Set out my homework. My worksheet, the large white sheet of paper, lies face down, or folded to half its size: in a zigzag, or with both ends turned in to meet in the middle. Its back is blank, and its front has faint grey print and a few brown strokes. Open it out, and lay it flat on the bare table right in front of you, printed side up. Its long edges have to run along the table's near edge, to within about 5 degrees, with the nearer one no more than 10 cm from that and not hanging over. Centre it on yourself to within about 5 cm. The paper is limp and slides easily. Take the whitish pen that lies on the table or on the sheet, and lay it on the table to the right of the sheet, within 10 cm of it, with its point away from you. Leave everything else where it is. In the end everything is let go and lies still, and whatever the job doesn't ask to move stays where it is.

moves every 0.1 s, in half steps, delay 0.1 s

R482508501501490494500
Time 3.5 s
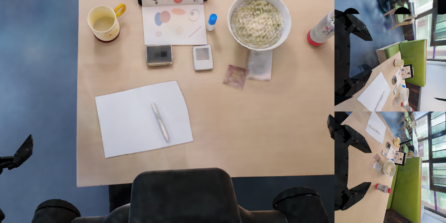C580 R613687292464559572590503543108e601700192 L394722282529556577594498466108e430703172

R465518500504480489500
R439532498507466483494
R423542499508458476494e469484440
R411550499508452474490e486466429
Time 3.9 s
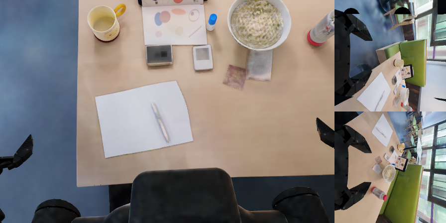C580 R601692293456560567577487562105e597699188 L394722282529556577594498466108e430703172

R408556494505448471492
R406558494505448471490
R404556496507448470493e537452467
R402554497507446472491e556448482
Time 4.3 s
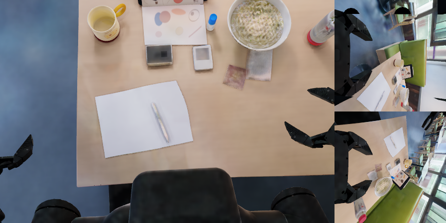C580 R583702293448567554545467583094e599693180 L394722282529556577594498466108e430703172

R403558490505444471493
R406552494507446470490
R406548494509446470493
R406544494509444470490
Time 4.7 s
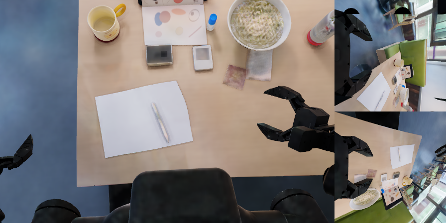C580 R564712292447576538501457590084e612686185 L394722282529556577594498466108e430703172

R406542494507444470493
R410538495507444472491
R414536495508442474494
R420534496508440474491
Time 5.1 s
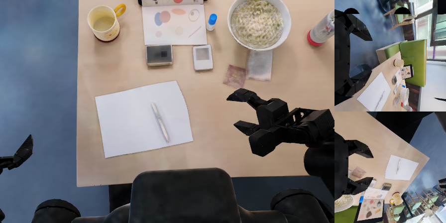C580 R546720291452585522458456579075e626680206 L394722282529556577594498466108e430703172

R422532497508440474493
R427528498508442474491e497496657
R429526500508442474494e450546632
R419520504508440476491
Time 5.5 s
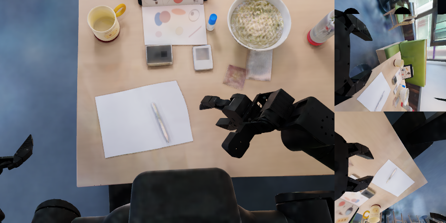C580 R531728289463593506422466552066e627679235 L394722282529556577594498466108e430703172

R416516504510440478494
R416516504509442480491
R419518502508442478494e406510614
R421520501508442476491e404490614
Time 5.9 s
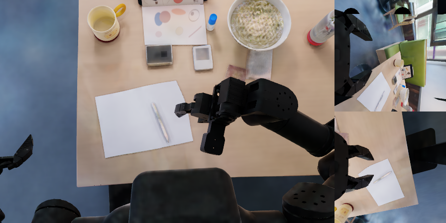C580 R515732289478598499403478512057e608689258 L394722282529556577594498466108e430703172

R427522500508442474493
R431520500508448478492
R437518501507452481494
R456512502505464483495e430450567
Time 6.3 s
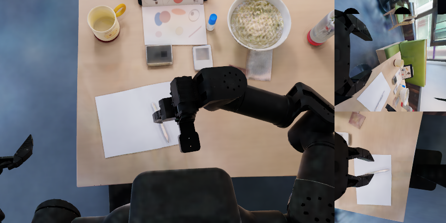C580 R502737288495600498404494473049e590685276 L394722282529556577594498466108e430703172

R468508503506474487500e448454550
R487504504503486493500
R496502503
hold
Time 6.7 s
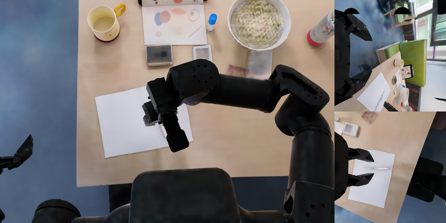C580 R498738288500600500407500463046e581679283 L394722282529556577594498466108e430703172

hold
hold
R499526494500502500500
R500550488
R504562485498504500492
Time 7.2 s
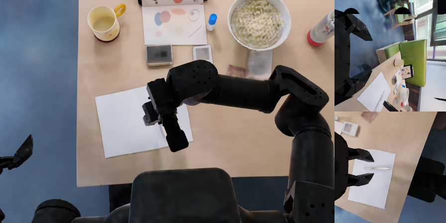C580 R497742288500600500407500463046e582679283 L394722282529556577594498466108e430703172

R505562491500502500492e505490505
R505546495500500498492e503476516
R509526505501500496495
R503512504500502498461
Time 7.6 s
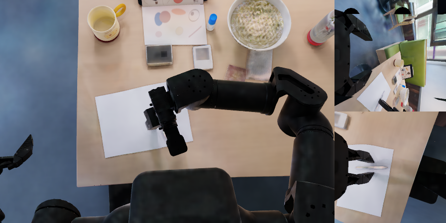C580 R498752286500600500407500464038e582679283 L394722282529556577594498466108e430703172

R500504500500500500463
R498500500500500500473e501472516
R500500500500500500492e499466520
R505500503502500498495
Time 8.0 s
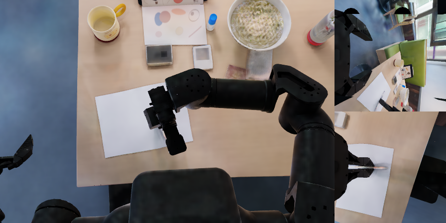C580 R497752286500600499407500464006e582677285 L394722282529556577594498466108e430703172

R502500502502500500495
R500500500500500500495
hold
hold
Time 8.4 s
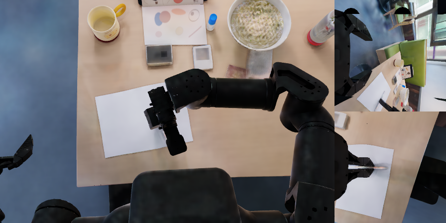C580 R498752287500600500407500464006e582675285 L394722282529556577594498466108e430703172

hold
hold
hold
hold
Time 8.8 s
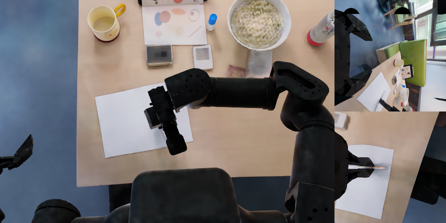C580 R498752287501600500407500464006e583674286 L394722282529556577594498466108e430703172

R500476498
R500450498
R527434501500504502495
R553432501500510502495e567450503 Le487482482
R555452501495534505495e581460488 Le484478478
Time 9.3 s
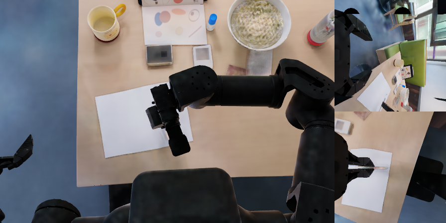C580 R503741285500600498405499468006e589671285 L394721282529555578594498466108e430703172

R545472500489556508495 L499504496
R546484494485562509495 L523502504499508504500
R545484492485562509495 L546502508500516510500
R549482491485562509495 L581504510497528517492e472462468
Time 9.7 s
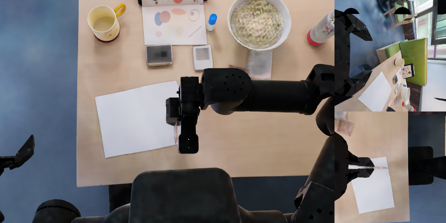C580 R512736285492599491401493511006e605667278 L398722282531558575592502461108e427699169

R553482491485562509495 L602508513496536521492e458452467
R559482492485564509495 L622510513494544523487
R561482491485564507495 L630510514494546523490
R565484491485562507495 L635508515496546525488
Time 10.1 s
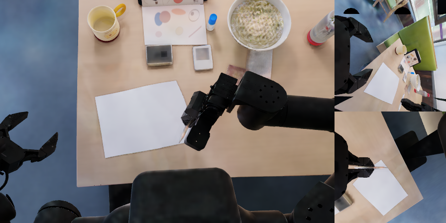C580 R523732283480597486418491556006e620664266 L419724285539567563576515437096e418693168

R564484493487562508495 L634510513496546523492
R566484497487564506495 L638512511494548523489
R564486497485562507495 L638512511494548525492
R563486499485562507495 L642512510494552525488
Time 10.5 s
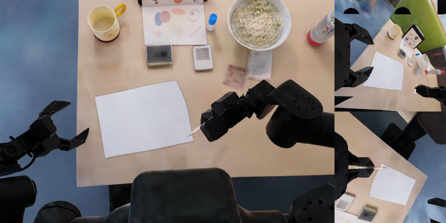C580 R535729282467594488452495588006e632656251 L444726289541578547548525416084e401688182

R565488503487562506495 L639514506492554526491
R568488505488562502495 L627514505494556525488
R570490506486564498495 L614516503497558527491
R569490510485562494495 L600520503499560527489e508492677
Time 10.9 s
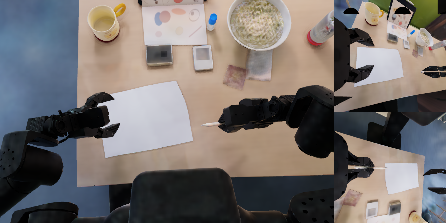C580 R547727282460591494497505600006e639644240 L468727292541586530510528405071e386683216

R572490516486562488495 L600524503499566529492e538508664
R569488521486562488495 L600526503501570528490e559516652
R567488523486560490495 L594526502501568528493e570514636
R567492525486562488495 L582526502500560524490
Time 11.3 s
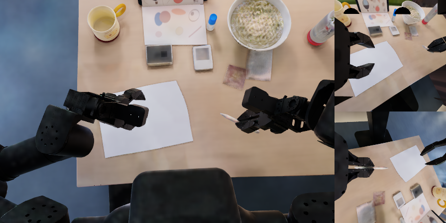C580 R561726284465594499542516589006e640639235 L486730294533593514462527412060e395685245

R567494525484562489495 L574526504498558523493
R563494526484562491495 L571526502498556523490
R565496525484562491495 L572524504500556522493
R567500521482562491495e501482492 L571526502498556523490e586466587
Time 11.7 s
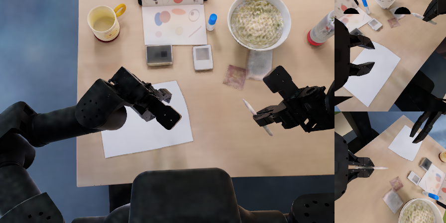C580 R574725288474596502578520559006e640637234 L501733296519598505425518437049e412683266

R566502519482564491495e501478492 L572526504498556523493e591454582
R563504513484560491495 L562522506499550520491
R559504512484554491495 L557522500497544517494
R544504511488540492495 L542522497496532511494
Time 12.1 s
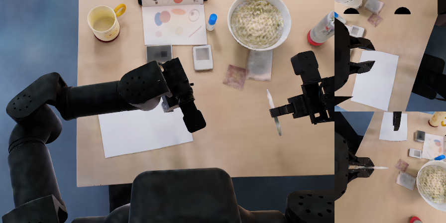C580 R587725291481598500597519518006e640634233 L515735298503600503405504470040e429676280

R532504509491528495495 L533518492495524507500e546456531
R517500503496514499495 L516516489492512503500e522464521
R507500503 L503510493
L502512486493498497500
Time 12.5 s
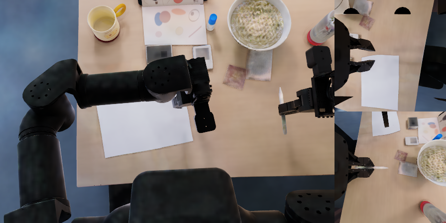C580 R590725292482598499598518505006e640633232 L518736300499600503402499480036e437670284

L503512483493498497500
L503512483493500497500
L503510483493500495500
L502508489495500497500
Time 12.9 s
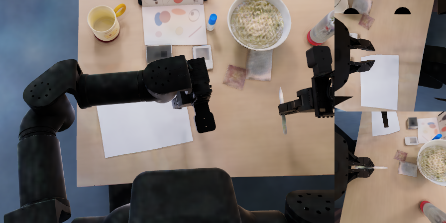C580 R590725292482598499598518505006e640633232 L519737298500600501402500480036e437670284

L501504494
L503502495
L502502498
hold
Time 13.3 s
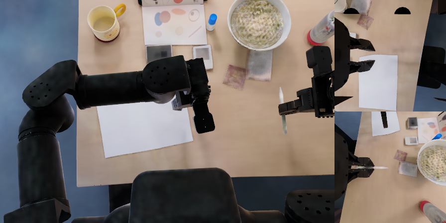C580 R590725292482598499598518505006e640633232 L519738298500600500402500480036e437671284

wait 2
L502526498
L503550495
L501564492
L501562496e510508498
L499544496e508500501
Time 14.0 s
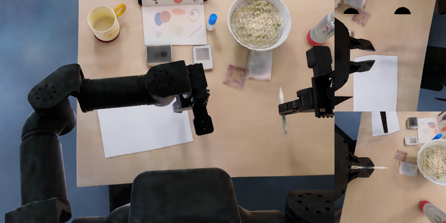C580 R590725292482598499598518505006e640633232 L520749297501600500402501480036e438674283

L496526501
L500510502500500500464
L500502500500500500464
L500498500500500500474
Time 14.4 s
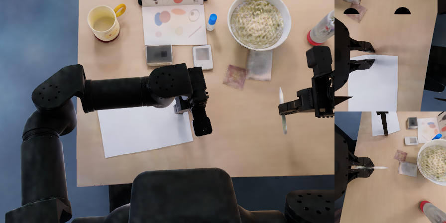C580 R590725292482598499598518505006e640633232 L519752297500600500402500480009e439674283

L500498500500500500492
L500498500500500500492
L500498500500500500492e503490506
Le503490506
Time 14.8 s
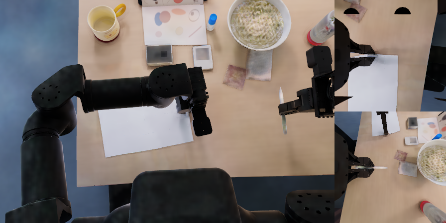C580 R590725292482598499598518505006e640633232 L519752297501600499402501480009e439674283

hold
hold
hold
hold
L506476499499502496492
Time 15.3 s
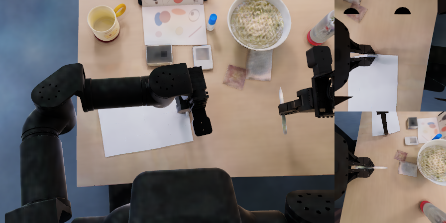C580 R590725292482598499598518505006e640633232 L519752297500600500402500480009e438673283

L510452498501504492492
L514414502504504487492
L518390499503506483492
L532374498503508479492
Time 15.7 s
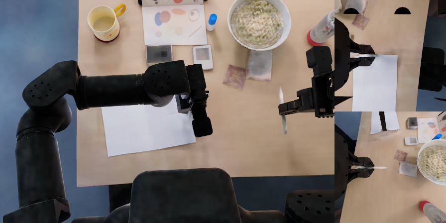C580 R590725292482598499598518505006e640633232 L522737295509600500402508484009e436668285

L540370499503506481492
L551372499504506479492
L560374496506508475492
L566378495504510475492
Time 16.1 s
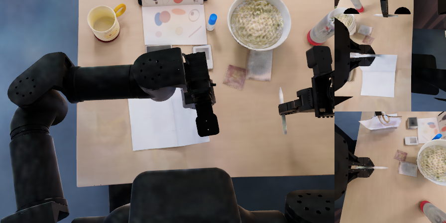C580 R590725292482598499598518505006e640633232 L532712294523597501403523489009e436660287

L572378494504510475492e525448514
L574382495504508475492e531444513
L571384498504506477492
L568392496504506479492
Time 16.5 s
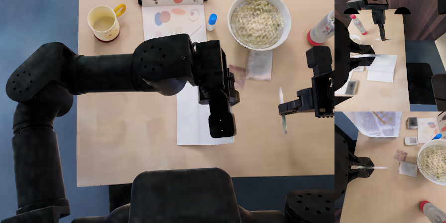C580 R590725292482598499598518505006e640633232 L547688292540592500408540496009e442652289

L564398497503506479492
L548424498502504486492
L533446502502502489492e513456502
L516472501501502494492e500464502
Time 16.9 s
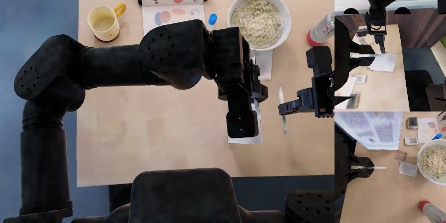C580 R590725292482598499598518505006e640633232 L558672290550587499413550500009e448646290

L501492508
L497502507
L499500504
hold
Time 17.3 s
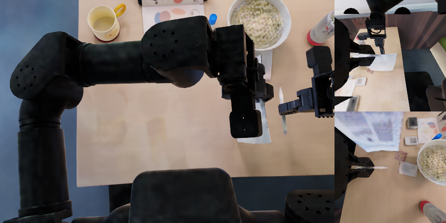C580 R590725292482598499598518505006e640633232 L558671291550586500414550501009e448643290

hold
hold
hold
hold
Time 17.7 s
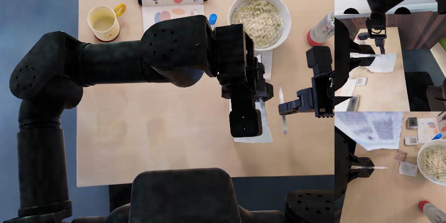C580 R590725292482598499598518505006e640633232 L558671291550586500414550500009e448643290

hold
hold
hold
hold
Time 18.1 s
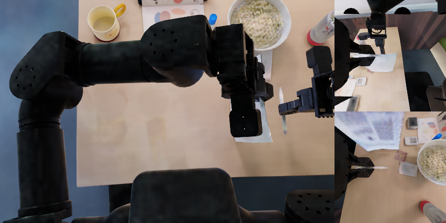C580 R590725292482598499598518505006e640633232 L558671291550586500414550500009e448643290

hold
hold
hold
hold
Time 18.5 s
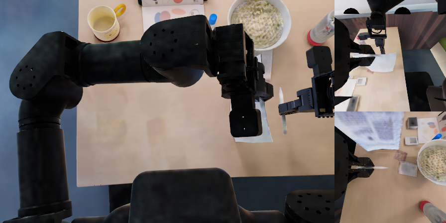C580 R590725292482598499598518505006e640633232 L558671291550586500414550500009e448643290

hold
hold
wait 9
L483508487500500490492
L467518473501500480492
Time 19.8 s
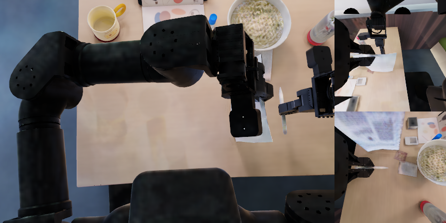C580 R590725292482598499598518505006e640633232 L557671290553585500415553500009e442646289

L442538459499500470492
L428550447498502464492
L411572456497502482492
L407582465498502500492
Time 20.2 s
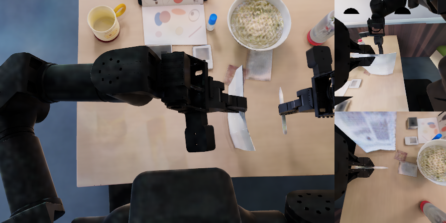C580 R590725292482598499598518505006e640633232 L543681284568573500427568500009e421658282

L409588477499502506492
L412592483499502508492
L412596487500500510492e432540435
L414596486498500511492e437538432
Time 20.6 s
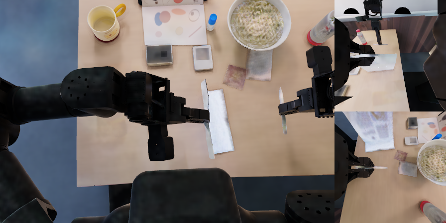C580 R590725292482598499598518505006e640633232 L524700281564577501423564501009e403665270

L416596484497500509492
L415594488499500508492
L408592485497500509492
L405588488497500509492
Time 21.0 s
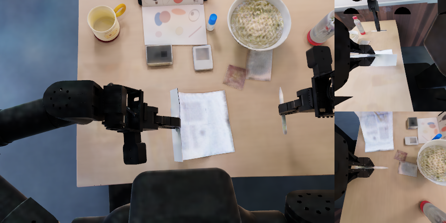C580 R590725292482598499598518505006e640633232 L506719279560580501420560501009e391668256

L399580489497500509492
L395572490497500507492e457490428
L391570492499498506492e463488429
L391570492499498506492
